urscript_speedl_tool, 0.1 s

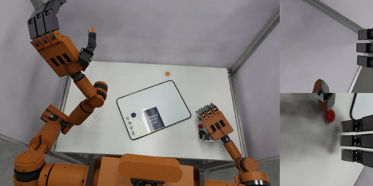R 408 1187 343, 8 100 5, -41 8 -91, 48, tips -133 -50 134, -147 -106 131, -125 -134 130, -102 -161 117. L -212 576 544, 33 37 87, -89 -18 41, 100, tips -132 47 138, -192 158 118, -169 189 118, -140 213 106. Camera 1214, 2 91 42, 100 -2 0

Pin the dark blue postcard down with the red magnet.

speedl(in_tool([-0.003, -0.005, 0.010, 0.00, 0.00, 0.00]), a=5) # right
rq_move(149) # right
set_thumb([0.000, 0.000, 0.000]) # right
set_index([0.000, 0.000, 0.000]) # right
set_middle([0.000, 0.000, 0.000]) # right
set_ring([0.000, 0.000, 0.000]) # right
speedl(in_tool([0.000, 0.000, 0.000, 0.00, 0.00, 0.00]), a=5) # left
rq_move(46) # left
set_thumb([0.000, 0.000, 0.000]) # left
set_index([0.000, 0.000, 0.000]) # left
set_middle([0.000, 0.000, 0.000]) # left
set_ring([0.000, 0.000, 0.000]) # left
